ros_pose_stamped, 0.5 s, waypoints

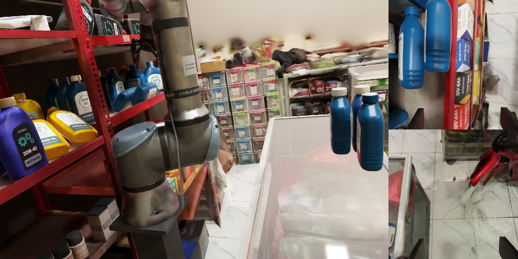R 376 -456 408, 46 -2 -89, -1 -100 2, 87. L 525 602 359, 9 33 -94, 5 -94 -33, 88. Camera -551 8 391, 89 36 -28, 32 -93 -16
right_pose: {position: {x: 0.3760, y: -0.4564, z: 0.4076}, orientation: {x: 0.971, y: -0.002, z: 0.238, w: 0.012}}
right_gripper: {position: 0.0874}
left_pose: {position: {x: 0.5248, y: 0.6017, z: 0.3589}, orientation: {x: -0.985, y: -0.016, z: -0.051, w: 0.166}}
left_gripper: {position: 0.0876}

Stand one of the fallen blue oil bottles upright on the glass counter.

left_pose: {position: {x: 0.6736, y: 0.6311, z: 0.2750}, orientation: {x: -0.942, y: -0.003, z: 0.020, w: 0.336}}
